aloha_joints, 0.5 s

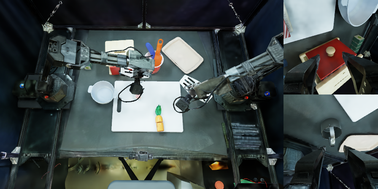R joints 18 -7 39 -20 77 -22, 4 -246 103, 41 -19 -89, 62 77 12, 35. L joints 4 32 -12 13 101 89, 79 95 88, 20 54 -82, -10 84 53, 46. Camera -316 14 894, 33 0 -94, 1 -100 1
[0.066, 0.562, -0.210, 0.219, 1.761, 1.561, 0.75, 0.306, -0.121, 0.685, -0.351, 1.337, -0.381, 0.57]

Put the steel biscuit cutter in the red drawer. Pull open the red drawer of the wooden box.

[0.095, 0.554, -0.096, 0.234, 1.664, 1.562, 0.76, 0.265, -0.086, 0.785, -0.386, 1.212, -0.375, 0.55]
